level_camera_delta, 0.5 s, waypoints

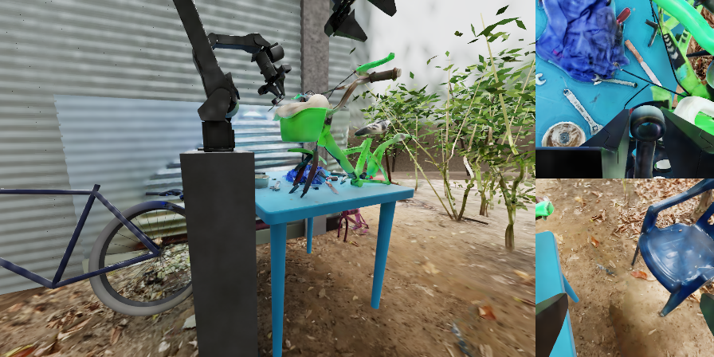R 233 -253 444, 75 65 6, 8 1 -100, 86. L 64 -224 897, 50 87 -1, 62 -37 -70, 17. Camera 205, 0 19 98, 100 0 0

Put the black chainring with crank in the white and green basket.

R500500500500500500501 L546451385515558484483
